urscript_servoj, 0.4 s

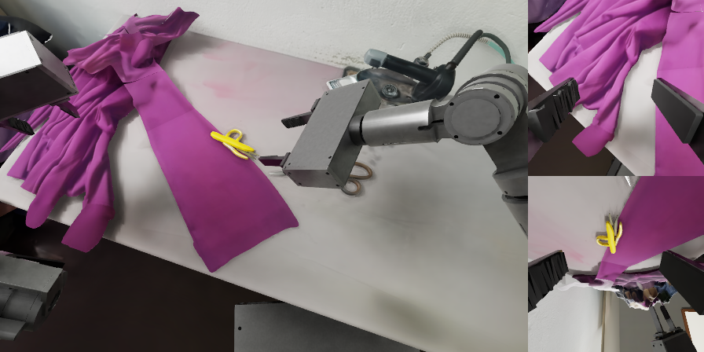R joints 135 -109 -97 -57 6 70 151, 492 140 120, 34 60 -72, -87 50 0, 85. L joints 47 67 -70 -107 -12 133 -54, 512 523 174, 31 14 -94, 43 -90 0, 68. Camera 239 182 551, 39 -3 -92, -3 -100 2
servoj([2.3595, -1.9026, -1.6943, -0.9917, 0.0983, 1.2137, 2.6380]) # right
rq_move(30) # right
servoj([0.8226, 1.1712, -1.2301, -1.8726, -0.2089, 2.3145, -0.9375]) # left
rq_move(75) # left

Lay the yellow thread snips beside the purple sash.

servoj([2.3061, -1.8872, -1.6954, -1.1747, 0.1007, 1.3457, 2.6339]) # right
rq_move(1) # right
